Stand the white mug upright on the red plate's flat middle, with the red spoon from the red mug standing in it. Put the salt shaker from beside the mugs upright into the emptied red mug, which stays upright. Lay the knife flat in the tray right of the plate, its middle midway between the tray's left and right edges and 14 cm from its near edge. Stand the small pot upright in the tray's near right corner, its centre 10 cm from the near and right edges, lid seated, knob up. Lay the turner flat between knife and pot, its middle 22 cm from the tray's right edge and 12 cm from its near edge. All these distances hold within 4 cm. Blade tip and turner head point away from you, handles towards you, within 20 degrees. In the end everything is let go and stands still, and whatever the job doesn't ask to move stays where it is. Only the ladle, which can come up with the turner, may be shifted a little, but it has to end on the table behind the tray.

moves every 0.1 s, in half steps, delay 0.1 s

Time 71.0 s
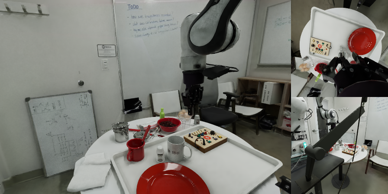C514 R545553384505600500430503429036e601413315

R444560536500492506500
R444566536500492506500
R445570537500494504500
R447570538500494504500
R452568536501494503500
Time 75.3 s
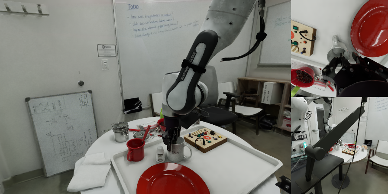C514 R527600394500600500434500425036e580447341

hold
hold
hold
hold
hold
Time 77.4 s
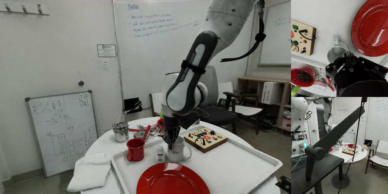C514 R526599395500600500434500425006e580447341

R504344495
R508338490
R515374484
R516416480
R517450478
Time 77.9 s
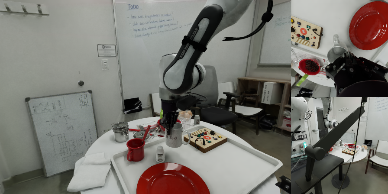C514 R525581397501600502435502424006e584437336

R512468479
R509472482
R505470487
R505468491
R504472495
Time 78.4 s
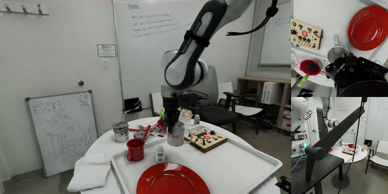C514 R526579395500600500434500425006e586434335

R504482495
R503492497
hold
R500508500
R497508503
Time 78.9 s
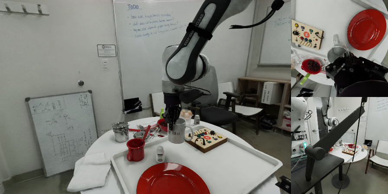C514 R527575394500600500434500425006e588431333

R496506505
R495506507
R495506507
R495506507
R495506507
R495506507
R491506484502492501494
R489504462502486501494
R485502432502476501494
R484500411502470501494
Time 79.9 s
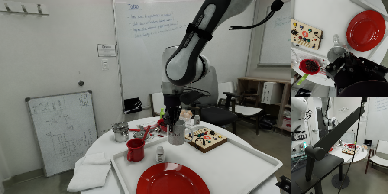C514 R526576391500600498437499423006e587431333

R488496406504468500494
R492488401506466500494
R497482401506466500494
R499478401508464501494
R501478400508464501494
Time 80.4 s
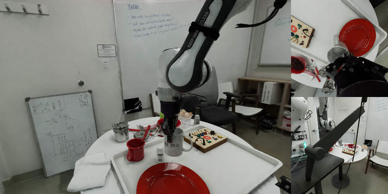C514 R522579375500600496452497412006e585429330

R500478397508464501494
R500480397508464501494
R500486397507464503494
R499492399507464503494
R500496404506464502494
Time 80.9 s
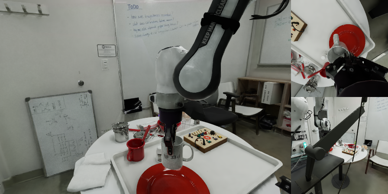C514 R519579356501600497472497404006e584426324

R501522423506472502494
R502544443506478502494
R502560460506482502494
R504552478506490502494
R502554490505496504494
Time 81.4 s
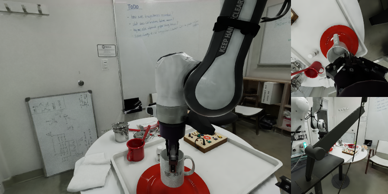C514 R518585343502600497488498401006e580427322

R498550499505498504494
R494546504507500505494
R492542504507500503494
R490536503506502502494
R491526501506500502494
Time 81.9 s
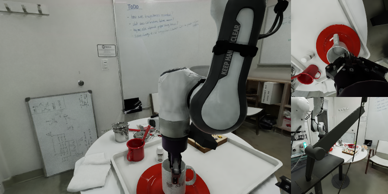C514 R520594342501600497490498401006e575433324

R490520503505500504494
R492518504505500504494
R494518504505502504494
R495520502506502502494
R495520502506500502494
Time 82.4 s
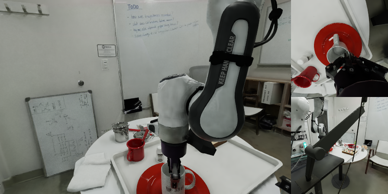C514 R519597342501600497489497401006e573436325

R496516500506500502494
R494510500506500502494
R496506500505500504494
R496506500505500504494
R496506500505500504494
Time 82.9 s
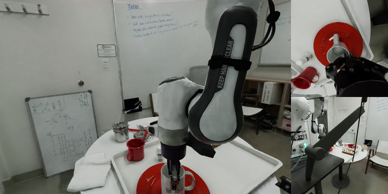C514 R519599343501600497490498401006e571437325

R498506499506500502494
R498506499
R501504498
R501504498
R503502499
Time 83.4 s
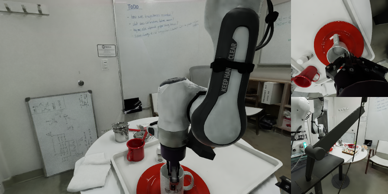C514 R518599343500600500490500401006e570438324

R503502499
R503502497
R503502497
R503502497
R503502497
R503502497
R503502497500500500526
R503502497500500500526
R503502499500500500525
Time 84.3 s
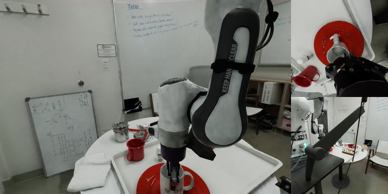C514 R518600343500600500489500401011e570438324

R499498502500500500516
R499494504500500500508
R497492503
R497492503
R497492503
R497492503
R499492504
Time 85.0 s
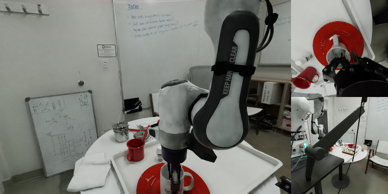C514 R519601342500600500489500401032e570438325

R499494502
R502496501
R503476499
R505454498
R505418498
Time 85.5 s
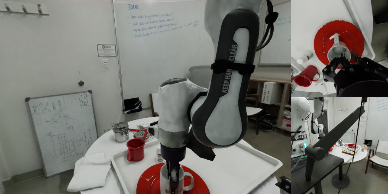C514 R518599343499600500489500401032e571437324

R510388495
R511374523498490499513
R508368552499482504513
R506400575498476506511
R505434583498474506500
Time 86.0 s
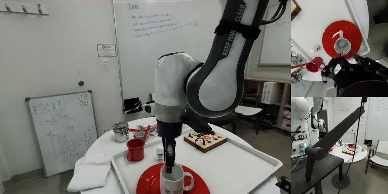C514 R515580349497600502494501400044e581427323

R499464581495472507500
R492486555494478504500
R483492556492478505500
R475496561491476507500
R469496572490474509500
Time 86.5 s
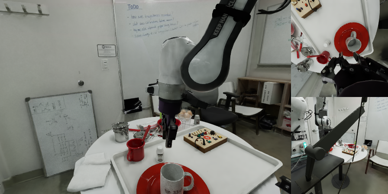C514 R516571365492600502509503400045e591424327

R471502560491480507500
R470504563491478507500
R466502566490476509500
R463500576489474511500
R466502562490480509500
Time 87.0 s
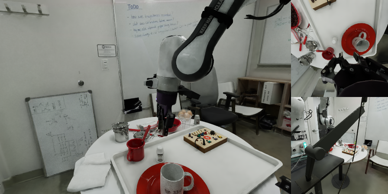C514 R514568378488599500524503403045e595427333

R466502566488478508500
R464502568488476510500
R459498574487472512500
R464502561488478510500
R463510565488480510500
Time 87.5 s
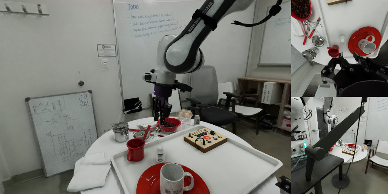C514 R511565393485599497537503407045e598432340

R458514565488480510500
R456516565485480511500
R456518560485482511500
R464520540488488510500
R463526529488492508500
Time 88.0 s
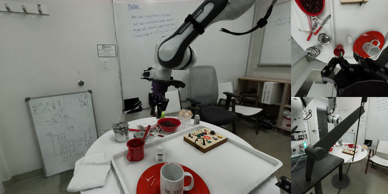C514 R508564406483598493548502412045e599440347

R465532519489494507500
R466532517489496507500
R467532515492496505500
R468530511492496505500
R469530510492496504500
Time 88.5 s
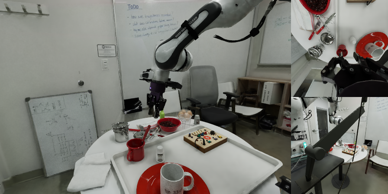C514 R506566412481598491550502413045e599446350

R471528508492496504500
R473528509492496504500
R476528506493496502500
R480526503493496502500
R482524497493498502500
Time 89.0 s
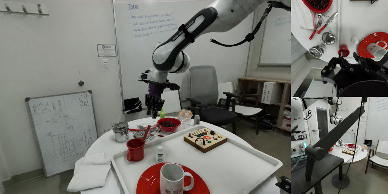C514 R504567414480597490550502414045e597450352

R482522496493498502500
R484520492495498502500
R486520492495498502500
R486518492
R491514496
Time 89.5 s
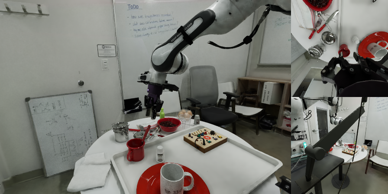C514 R503569414479597489551501414045e597452353

R496508500
hold
R504498501
R504496501
R504496500
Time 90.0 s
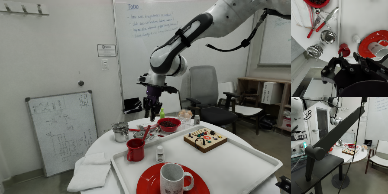C514 R501571414479597487551500414045e595454353

R503496497
R503496497
R503496497
R503496497
R503496497
R503496497
R500518496
R494540493
R488558493
R481566493
R477566498
R474560507
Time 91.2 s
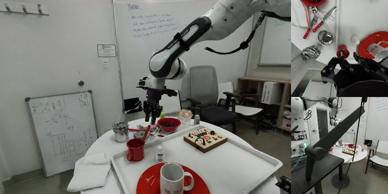C514 R502576412481597486552498415045e594456353

R474550512502502505500
R475542514504502506500
R477538515504502506500
R477536515504502506500
R479536516504502506500
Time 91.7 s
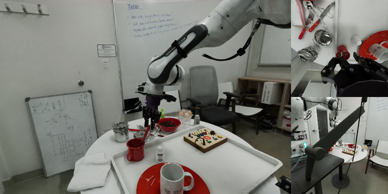C514 R500582411482597485552497415045e591460354

R478538513504502506500
R480534514504502506500
R482530514504502506500
R482524514506502507500
R484520515506502507500
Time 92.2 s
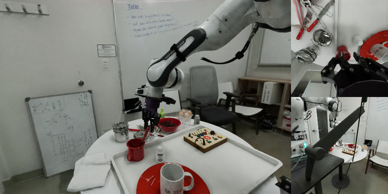C514 R500585410482597485552496415045e591463354

R484518515507502505500
R486518514505502504500
R489518511
R492514510
R495508507
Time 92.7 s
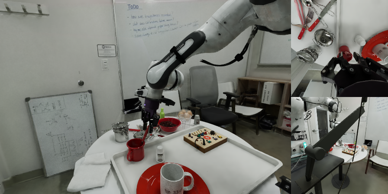C514 R498587412480597487552499414045e590464354

R497502503
R497496501
R498494499
R499494497
R501496496
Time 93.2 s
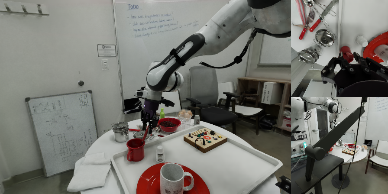C514 R497588413479597488552500414045e590466355

R502496494
R502496494
R502498494
R504498495
R504498495
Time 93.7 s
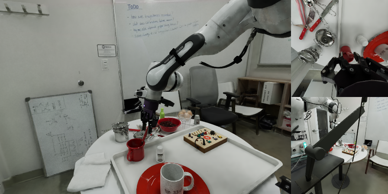C514 R497587413479597488551500414045e590466355

R506498496
R506498496498498499460
R506498496498498499460
R506498496498498499460
R506498496498498499467
R505498498500498500475
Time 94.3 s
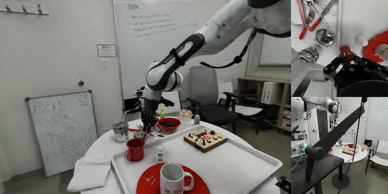C514 R497587413479597488551500414020e590466355

R504498500500498500483
R503498499500500500484
R503498499500500500484
hold
hold
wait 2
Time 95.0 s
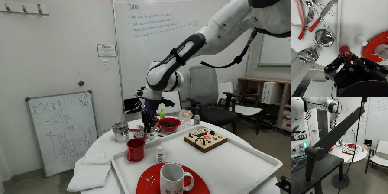C514 R498587412479597487551499414016e590466355

R503484503
R507470505
R510446508
R512426507
R513394505
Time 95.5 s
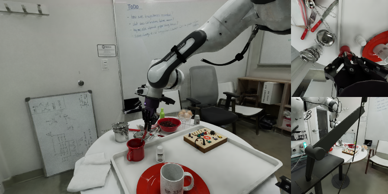C514 R498584413479597488551500414016e591463354

R513370500
R510368495
R505374491
R502416488
R500456487
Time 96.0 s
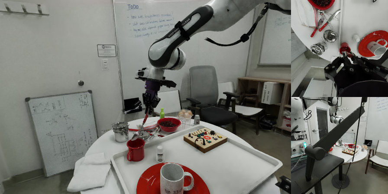C514 R500562415480597489552501415016e596451352

R498488489
R495502490495502502490
R492504493495502502490
R491500496496504505490
R491498501
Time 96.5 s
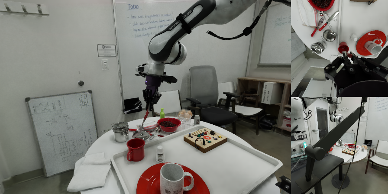C514 R501559414481597488552500415016e597447350

R493498502
R494500504
R494500504
R494500504
R494500504
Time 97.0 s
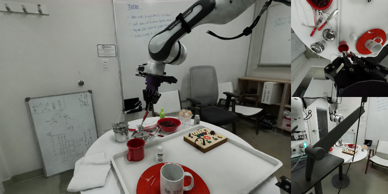C514 R501558413480597487551499414016e597447350

R494500504
R494500504
R496500505
R496500505
R497502503
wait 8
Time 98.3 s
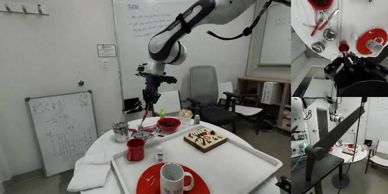C514 R500558414479597487551500414016e597447350

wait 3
R506496483501506496490
R512492468502512494490
R524486441504524489490
R540480417506534485490
R547474420506532483490
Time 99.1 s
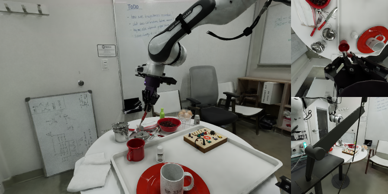C514 R499559411478597488546500411016e596446349

R562470414508536479490
R572466412508540478490
R574470417510538480490
R576468411508540479490
R578468407508542478490
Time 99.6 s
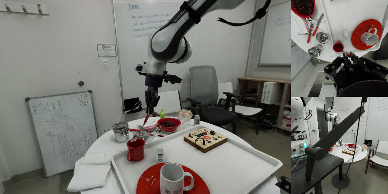C514 R502556397484598493528498404016e596434341

R573470414508538479490
R572468412508540479490
R572466410507542481490
R570468417506540483490
R570468415504540482490
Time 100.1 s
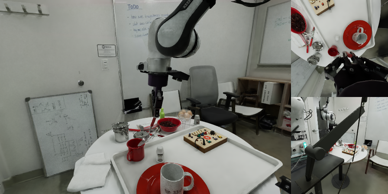C514 R509553382493600497506497400016e596423330

R574468412505542481490
R571470420504540482490
R573468414503540480490
R574466410501542479490
R574468417500540478490
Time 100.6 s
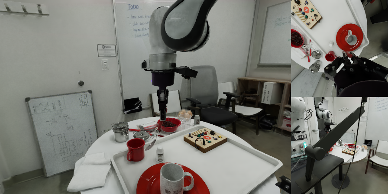C514 R514550368499600498484498401016e597416319

R575472413500540478490
R577478409498542478490
R572484422499538480490
R564514439500530483490
R555544457501522485490
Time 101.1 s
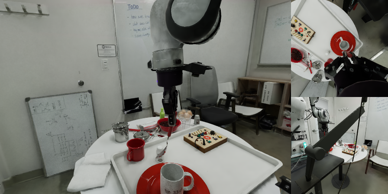C514 R521548353507600494464497407016e598412311

R547548471502516488490
R535568486504510491490
R526584499505506493490
R520578503504504495490
R521582501505504498490
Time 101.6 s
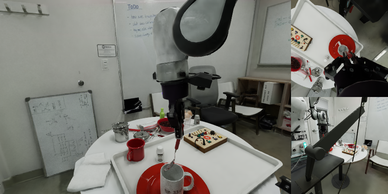C514 R525558348510599492457497410016e596413313

R518578503505504498490
R518558503507504498490
R520550499508504501490
R522544498511502506490
R524530498509502504490
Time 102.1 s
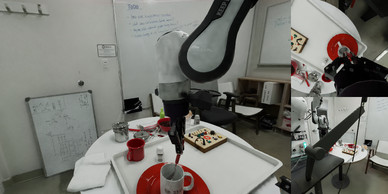C514 R525570348508599493457497410016e591419320

R530528494509502505490
R530526494509502505490
R530526494511502506490
R529520492507502503490
R525516490507502503490
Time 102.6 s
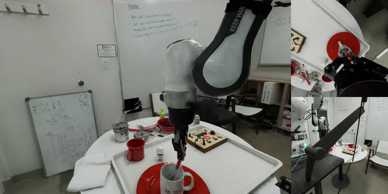C514 R527576348503600496457498410016e590421322

R522514491507502503490
R524514492507502505490
R525518490505502504490
R525518490505502504490
R524512492
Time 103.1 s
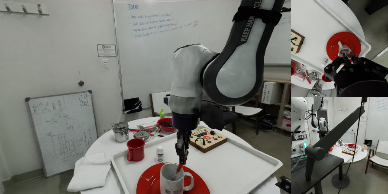C514 R528579348498600499457498410016e589422323

R521506491
R518502492
R517498494
R517498494
R517498494
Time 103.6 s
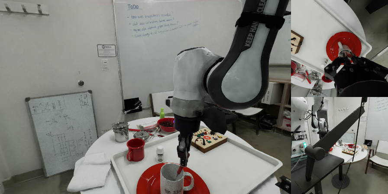C514 R528580348497600499457498410016e588422323

R517498494
R512496496
R507494498
R507492498
R504492500
